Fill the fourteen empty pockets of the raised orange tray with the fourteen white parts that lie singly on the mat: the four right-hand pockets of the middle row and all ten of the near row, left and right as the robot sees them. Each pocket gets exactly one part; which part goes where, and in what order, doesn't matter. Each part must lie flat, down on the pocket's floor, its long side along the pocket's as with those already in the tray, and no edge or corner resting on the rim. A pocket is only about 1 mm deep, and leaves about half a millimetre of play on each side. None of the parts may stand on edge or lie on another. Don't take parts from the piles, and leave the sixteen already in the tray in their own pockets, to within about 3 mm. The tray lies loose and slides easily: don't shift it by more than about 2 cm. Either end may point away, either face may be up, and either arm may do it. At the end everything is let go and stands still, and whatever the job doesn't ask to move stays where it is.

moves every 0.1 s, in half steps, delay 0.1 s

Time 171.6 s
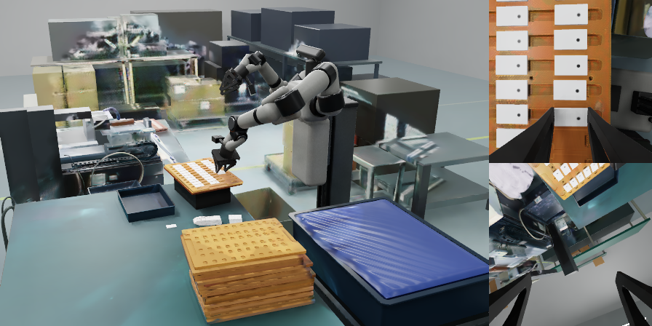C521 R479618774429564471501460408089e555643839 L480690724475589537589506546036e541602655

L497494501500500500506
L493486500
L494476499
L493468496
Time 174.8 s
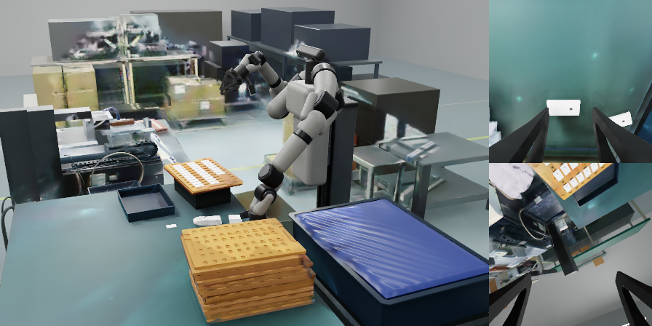C521 R479618774429564471501460408089e555643839 L516714606504600496592497538044e566602642

L483492497
L488494497
L494498499
L496498500
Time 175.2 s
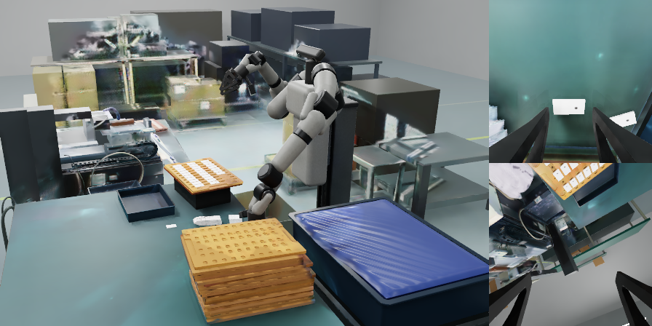C521 R479618774429564471501460408089e555643839 L514714605503600496593499538044e566602642

hold
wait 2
L500506500
L502514501
L502518501
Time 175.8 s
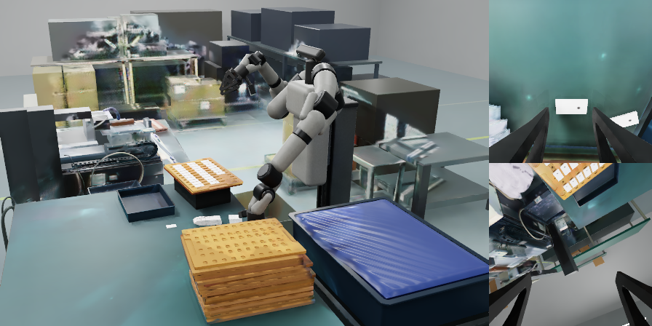C521 R479618774429564471501460408089e555643839 L514714605502600495593500537044e566602642

L503516502
L502510501
L502508501
L502508501500498500495
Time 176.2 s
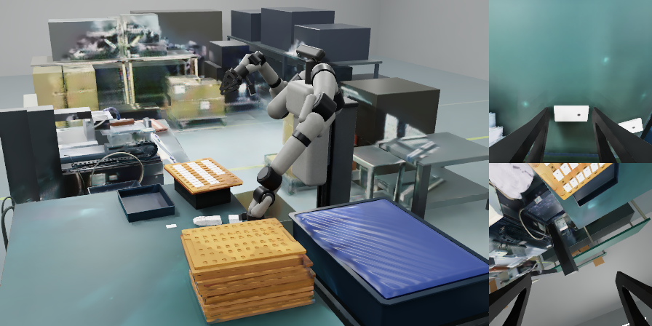C521 R479618774429564471501460408089e555643839 L514716605502600495593500537044e565603642

L503508502500498500495
L503506502500500500495
L503504502501500498495
L504504500501500498495
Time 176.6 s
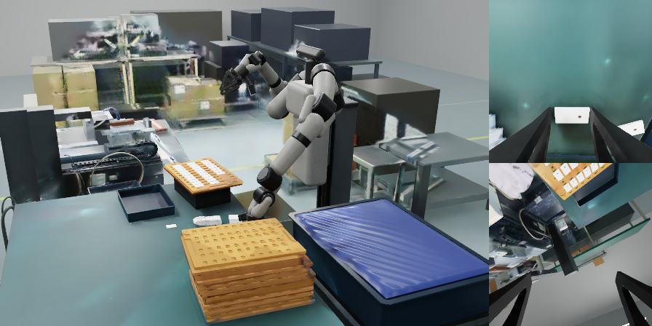C521 R479618774429564471501460408089e555643839 L514716605502600495593500537038e565604642

L503506502501500498495
L503496502500498500495
L503486502500498500495
L502470504501500498495
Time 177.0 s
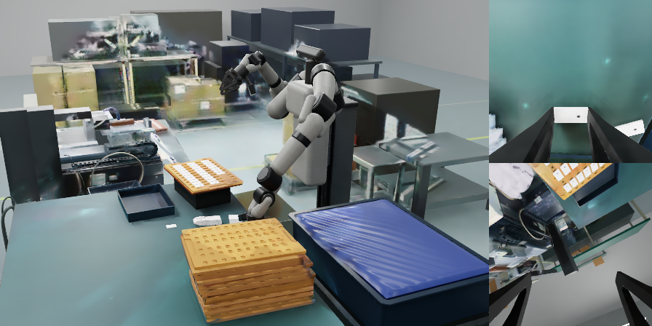C521 R479618774429564471501460408089e555643839 L513716606502600496593500537033e565603642

L504458498499500497508
L507464497
L508478498
L510492499
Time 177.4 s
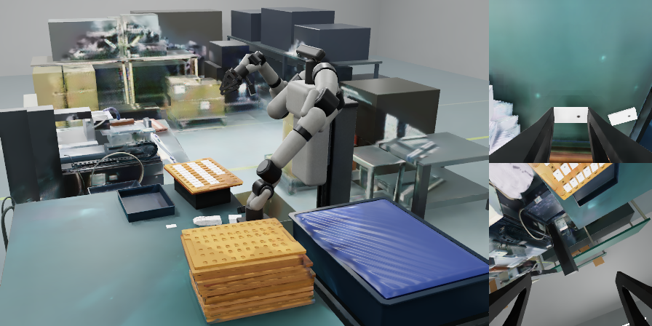C521 R479618774429564471501460408089e555643839 L512710606501600495594501535033e567599642

L513498498
L513500498
L511500497
L510500499
L510500499
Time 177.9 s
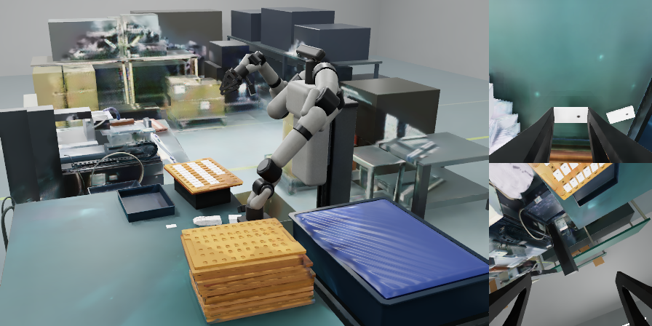C521 R479618774429564471501460408089e555643839 L513710606501600496593500536033e567599642

L508500498
L503498499
L502500501
hold
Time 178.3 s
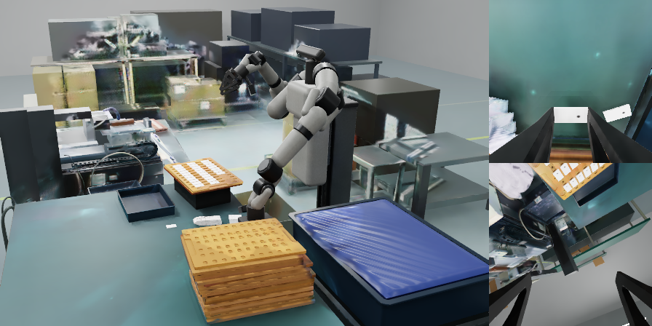C521 R479618774429564471501460408089e555643839 L513709606502600496593499536033e568599642

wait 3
L500488500
L499476502
L490458524
L482446548
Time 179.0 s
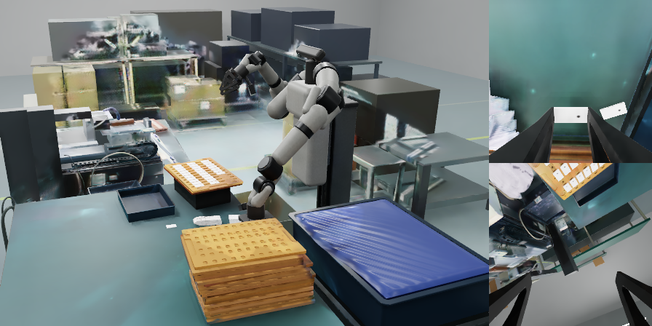C521 R479618774429564471501460408089e555643839 L514707608503600496593499537033e569596643

L469446589504500505500
L459448611505498508500
L458456625507498507500
L457458626508498510500
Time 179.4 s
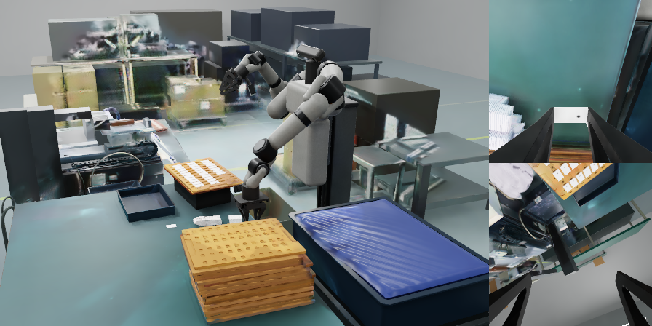C521 R479618774429564471501460408089e555643839 L509697627502600499592499539033e572589645

L452460630510498511500
L453460633510498511500
L450458631510498514500
L447456634510500514500
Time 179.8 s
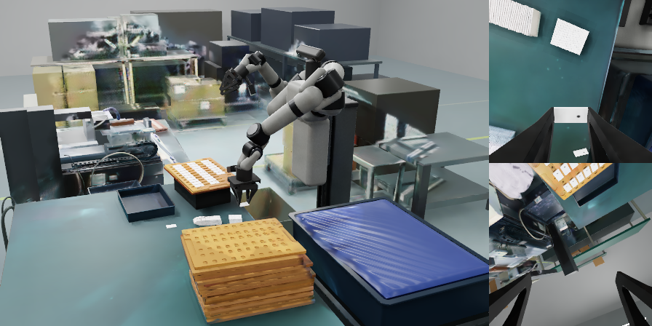C521 R479618774429564471501460408089e555643839 L502690653496600507591500542033e570584648

L450462634512498512500
L451468637512498512500
L453476638510498511500
L456486640509500508500
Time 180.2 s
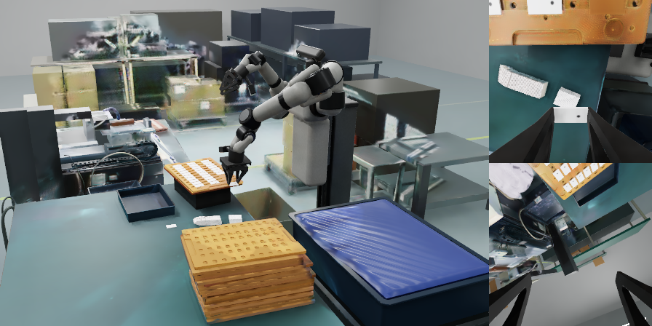C521 R479618774429564471501460408089e555643839 L492682680488598515589504545033e563584650

L463496632509502505500
L465500624507500507500
L471506604504500505500
L474510592
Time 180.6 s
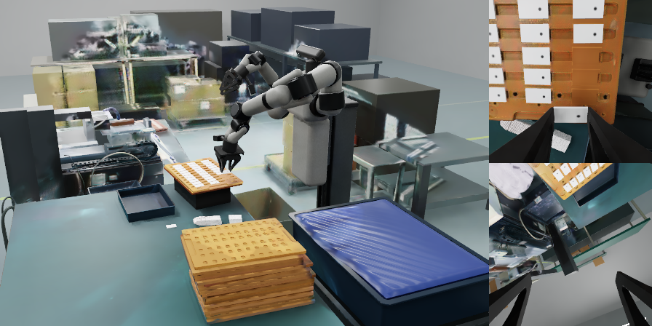C521 R479618774429564471501460408089e555643839 L485681705484597520589505546033e550589654

L475516567
L479520553
L488520528
L491516511
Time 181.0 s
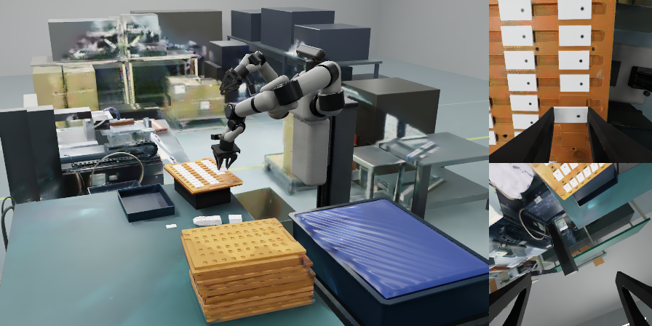C521 R479618774429564471501460408089e555643839 L482685718485597521589504545033e540595659

L492508502
L491502499
L492500502
L492498502
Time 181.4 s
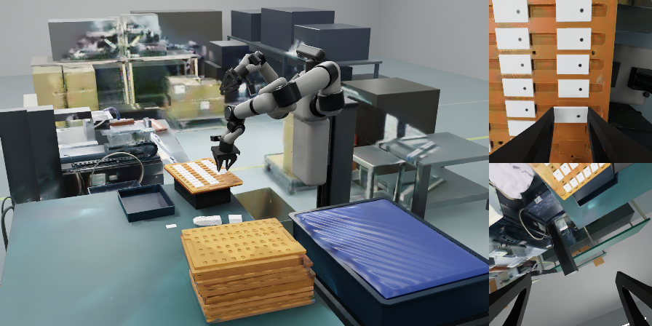C521 R479618774429564471501460408089e555643839 L482686718485597520589504546033e539596659

L494500501
hold
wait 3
L500504500
L500506500
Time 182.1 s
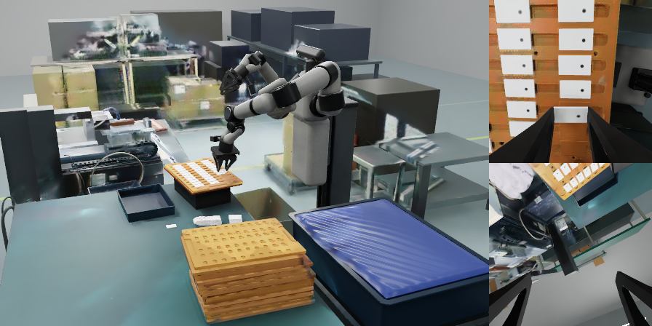C521 R479618774429564471501460408089e555643839 L482687718484597520589505546033e539596659

L500512500
L500516500
L503516499
L502514501
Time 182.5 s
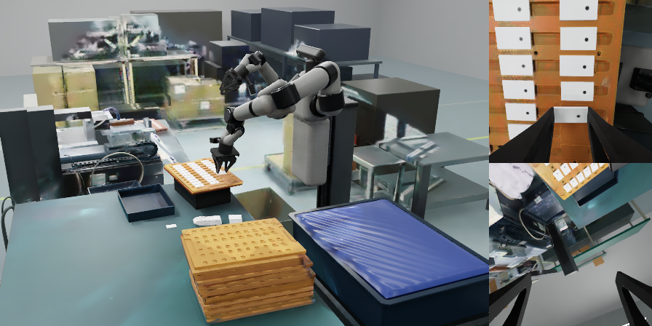C521 R479618774429564471501460408089e555643839 L481688718484597520589505546033e538598659

L501510498
L504510498
L510506492
L513506487
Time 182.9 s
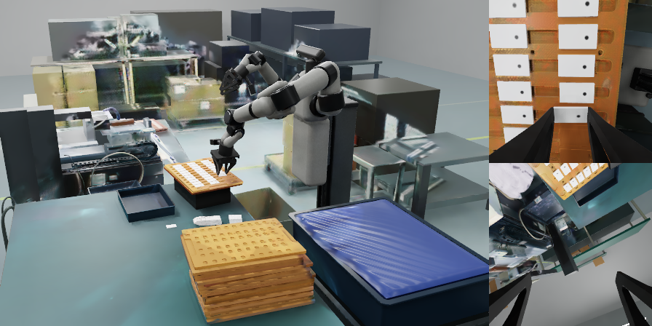C521 R479618774429564471501460408089e555643839 L481690718484597520589505546033e538599659

L514506490
L516506493
L514504500
L514506500
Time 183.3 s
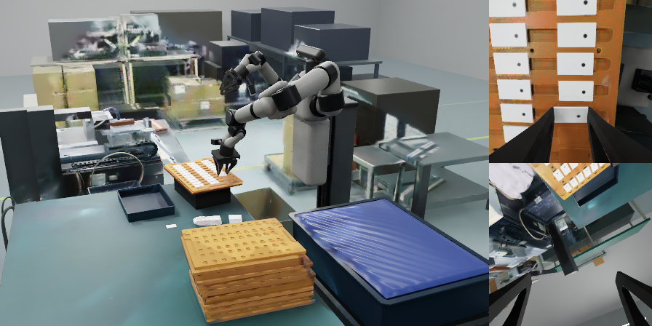C521 R479618774429564471501460408089e555643839 L482690717482596521589507546033e539598658

L514506500
L513506498
L514506500
L513506498
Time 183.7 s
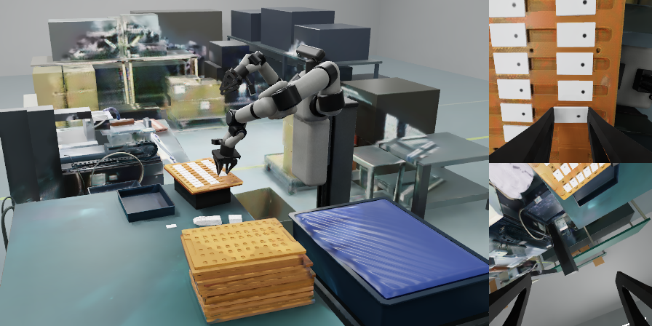C521 R479618774429564471501460408089e555643839 L482690717481596520589507546033e539598658

L513506498
L510504499
L510504499
L507504497
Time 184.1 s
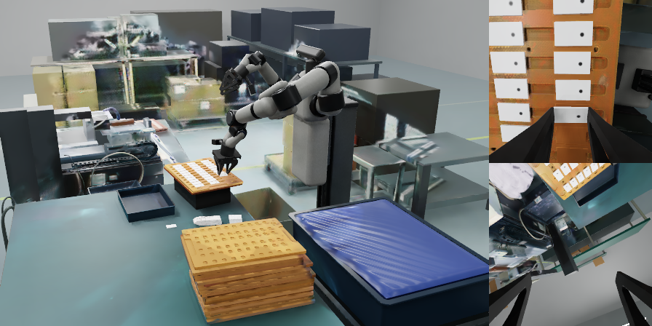C521 R479618774429564471501460408089e555643839 L483690717482596521589507546033e539598658

L504502498
L504502498
L504502498
L504502498
L504500498
L504500498
L504500498
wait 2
L500500500500500500516
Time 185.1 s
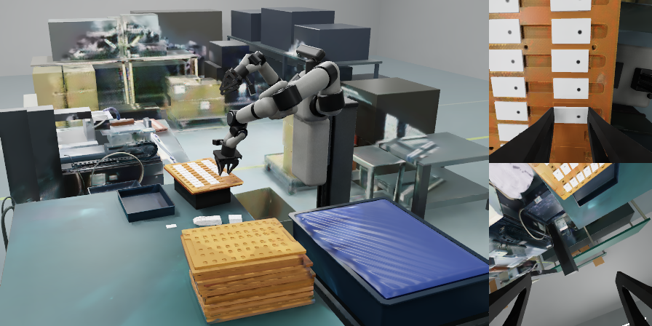C521 R479618774429564471501460408089e555643839 L483690717482596520589506546033e539598658

L500500500500500500516
L497494501500500500509
L499490502
L500480500
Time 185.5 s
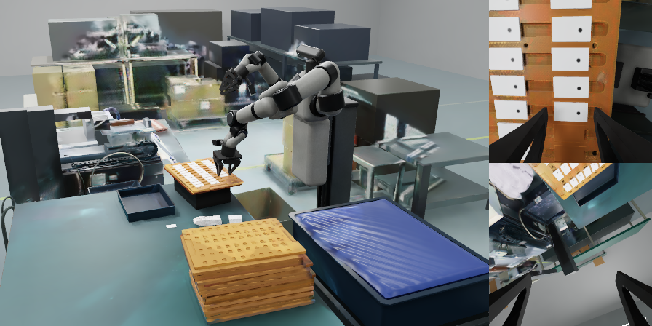C521 R479618774429564471501460408089e555643839 L484690717483596520589506546047e540598658

L498472499
L501464472
L508462446
L517468407496496502500
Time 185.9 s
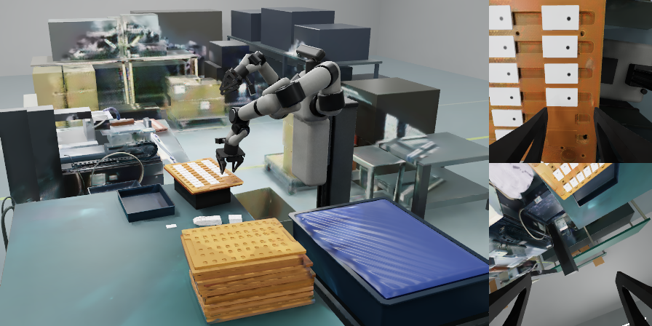C521 R479618774429564471501460408089e555643839 L488687713486597520589503546047e544594656

L526476389492492497500
L532484379489490495500
L531488378487490494500
L534500377484490492500
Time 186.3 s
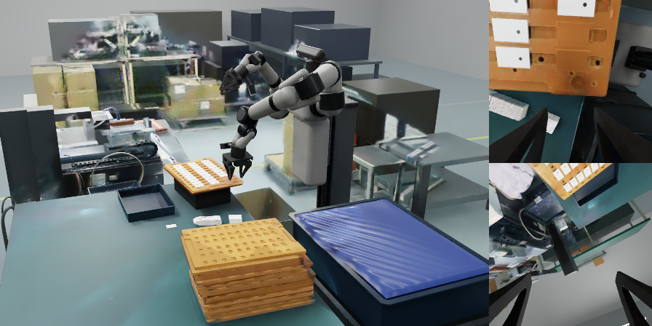C521 R479618774429564471501460408089e555643839 L497685691492599513586501551047e557587651

L531508378482488491500
L528518379481488488500
L530522380480488487500
L530524382480488487500
